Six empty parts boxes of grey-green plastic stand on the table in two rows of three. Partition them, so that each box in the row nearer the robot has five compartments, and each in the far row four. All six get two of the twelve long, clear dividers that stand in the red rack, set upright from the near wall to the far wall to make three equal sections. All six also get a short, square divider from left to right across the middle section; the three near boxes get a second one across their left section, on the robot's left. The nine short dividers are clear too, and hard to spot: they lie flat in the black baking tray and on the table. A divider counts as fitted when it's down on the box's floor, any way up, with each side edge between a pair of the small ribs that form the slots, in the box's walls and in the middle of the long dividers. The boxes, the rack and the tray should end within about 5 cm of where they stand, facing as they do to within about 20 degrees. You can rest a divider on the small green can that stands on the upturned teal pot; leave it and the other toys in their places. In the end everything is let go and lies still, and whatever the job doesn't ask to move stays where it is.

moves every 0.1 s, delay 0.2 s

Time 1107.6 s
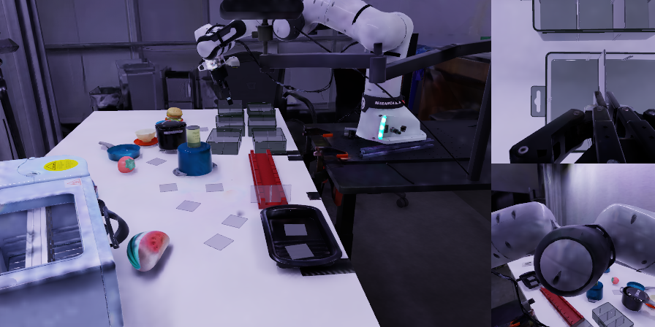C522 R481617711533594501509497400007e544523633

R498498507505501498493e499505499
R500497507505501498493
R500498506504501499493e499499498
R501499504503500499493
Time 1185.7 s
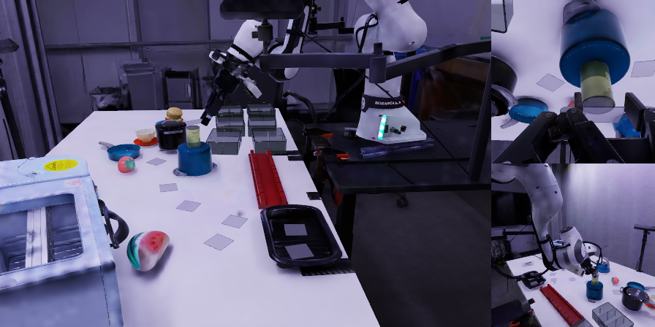C522 R464592562449586492513498401048e564459574

R539489524505499480490e542480525
R542493522505498480490e539483513
R554498529506498471490e538484503
R562502533506498465490
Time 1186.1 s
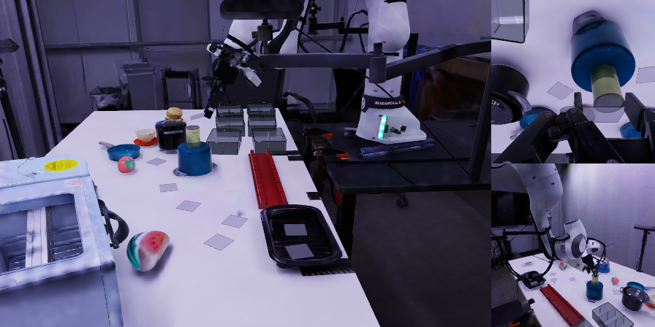C522 R468589567458591493511498401048e571455585

R565503535506498462490
R560502533505499461490
R556502531504500461490
R553503529503500460490
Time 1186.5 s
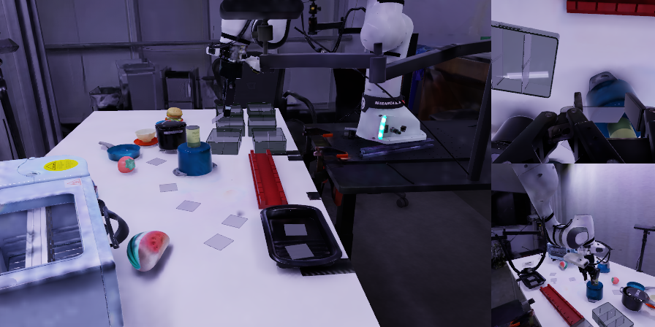C522 R484591577492600499510500401048e577452588

R550506529502500460490
R549510532502500460490
R549512534502501459490
R546516532502502462490
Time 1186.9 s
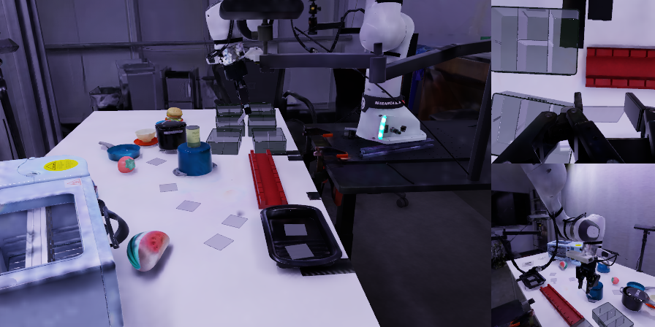C522 R501592587531595504510501400048e573455592

R543519528502502465490
R531525520502502472490
R522529512502502476490
R510527505502501484490
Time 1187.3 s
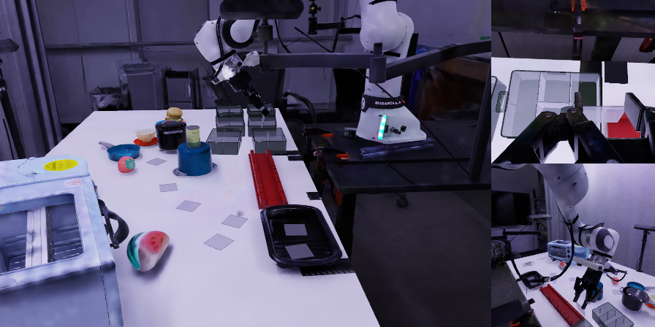C522 R517597597564577505508499400048e562463602

R502524500502500490490e471529505
R498513498502500494490e482518499
R498503498502500496490
R498495499502500497490
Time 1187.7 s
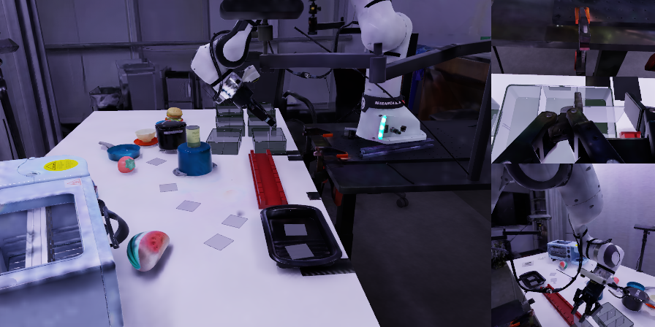C522 R521606600574567504507498400048e552473607

R499492500
R500492500
R501493499
R500495499
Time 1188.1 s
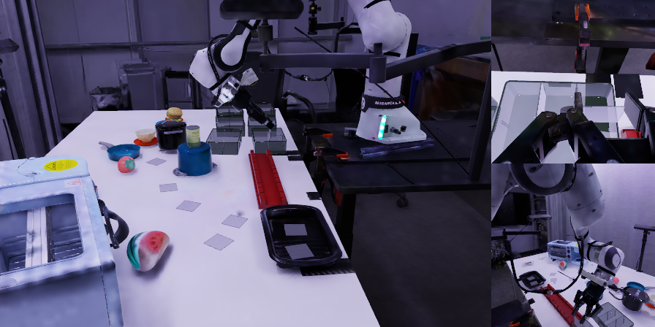C522 R521608600575566504507498400048e550475607

R500497498
R500498499
hold
hold
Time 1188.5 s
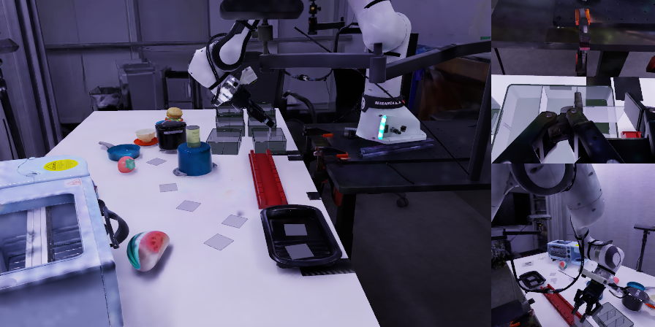C522 R521606600576564505507500400048e550475606

R500504500
R499506499
R499507499
R499507498
R499506498
R499506500
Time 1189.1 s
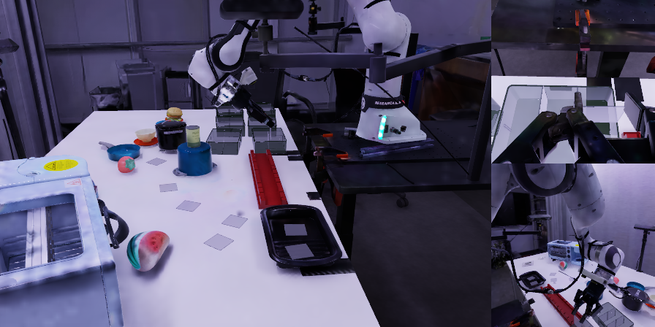C522 R521607600577564505507500400048e549476606

R500505502
R499505502
R499504501
R499504501
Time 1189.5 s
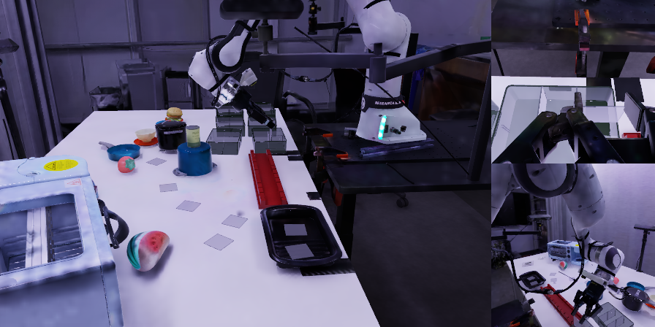C522 R521607600577563505507500400048e549476606

R499504500
R499504500
R499504500
R498504500
R499504501
R499502501
hold
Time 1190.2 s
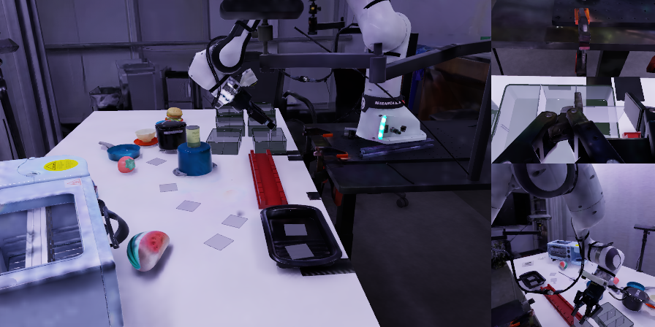C522 R521608600577564505507499400048e549476607

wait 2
R500501500501500501490
R499503500501501501490
R499504500
R500505500
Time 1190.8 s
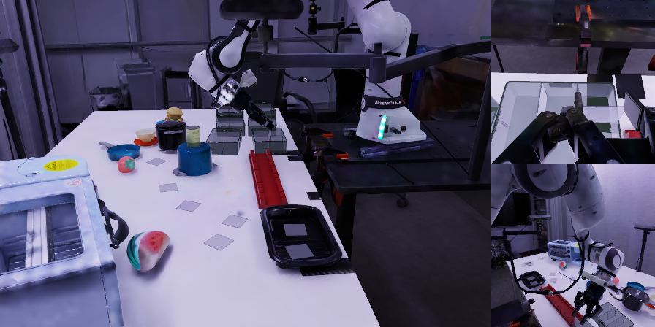C522 R520609600576565505507500400048e549477607

R501505500
R501505499
R501505499
R500505499
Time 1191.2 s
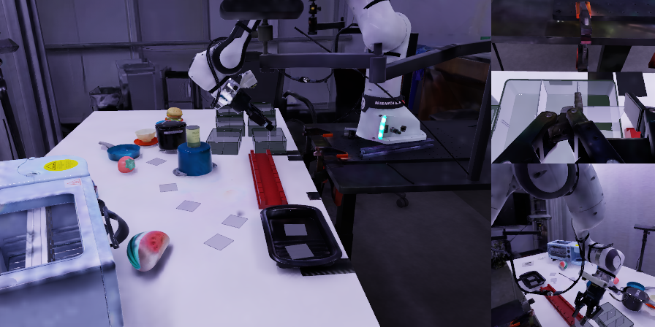C522 R520610600576565505506500400048e549477607

R500507499
R499509499
R499507499
R499508499
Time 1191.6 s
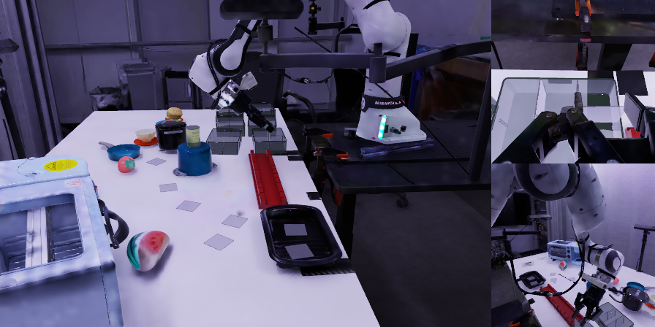C522 R521611600576565505506500400048e548478607

R499508499
R499509500
R499509500
R499510499
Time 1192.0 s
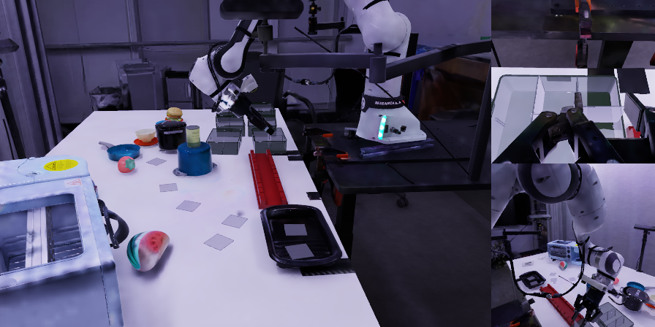C522 R521613600576565505506500400048e547479608

R499510499502500499490
R499507499
R498505499
R498502499
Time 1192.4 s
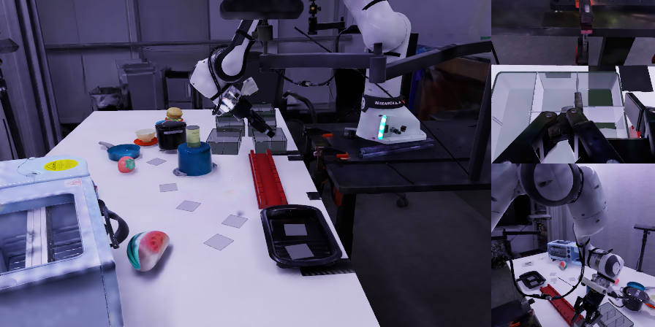C522 R521616600576565505506500400048e546481608

R498501500
R498500500
R498500500
hold
hold
